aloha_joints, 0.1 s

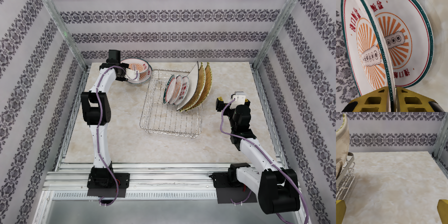R joints 4 58 22 22 9 1, 349 -301 187, 97 -8 -25, -7 -100 2, 93. L joints 1 133 117 -37 10 101, 594 252 107, 58 -18 -79, -76 22 -61, 4. Camera -159 6 956, 50 1 -87, 0 -100 -1
[0.010, 2.329, 2.048, -0.643, 0.174, 1.759, 0.05, 0.073, 1.016, 0.391, 0.388, 0.161, 0.011, 1.00]

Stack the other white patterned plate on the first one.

[0.008, 2.323, 2.030, -0.623, 0.187, 1.772, 0.00, 0.073, 1.016, 0.391, 0.388, 0.161, 0.011, 1.00]
